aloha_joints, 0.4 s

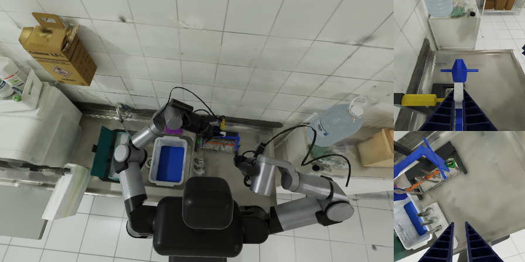R joints -117 -96 54 -137 -122 94 20, 246 -198 423, 36 1 -93, -51 -84 -20, 19. L joints -86 43 -39 -84 112 69 125, 394 -113 432, -7 -85 -53, -100 9 0, 12. Camera 53 12 1326, 37 0 -93, 2 -100 1
[-1.497, 0.742, -0.682, -1.468, 1.960, 1.203, 2.177, 0.12, -2.039, -1.681, 0.938, -2.397, -2.134, 1.632, 0.353, 0.18]

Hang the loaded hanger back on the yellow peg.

[-1.507, 0.729, -0.682, -1.432, 1.965, 1.215, 2.196, 0.00, -2.039, -1.681, 0.938, -2.397, -2.134, 1.632, 0.353, 0.18]
